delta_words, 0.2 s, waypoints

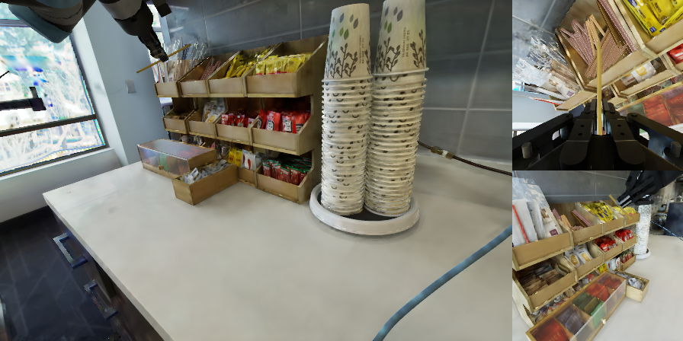R -248 -62 734, 6 56 82, 38 75 -54, 6. Camera 327, -4 38 93, 100 10 0

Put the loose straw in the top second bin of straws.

R right 3 up 30 away 4 tipaway 4 cw 2 tipleft 4 close 1
